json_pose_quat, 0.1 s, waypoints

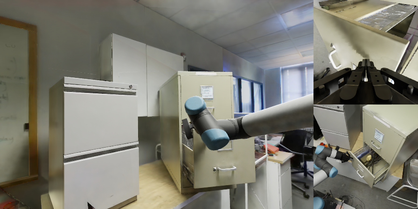R 445 -139 386, 36 -74 -57, 57 -30 76, 1. Camera -27 518 539, 80 -59 3, -59 -80 -2
{"arm": {"position": [0.445, -0.139, 0.386], "rotation": [0.464, 0.807, 0.365, 0.015], "gripper": 0.001}}

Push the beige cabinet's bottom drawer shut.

{"arm": {"position": [0.478, -0.155, 0.385], "rotation": [0.463, 0.808, 0.365, 0.016], "gripper": 0.000}}
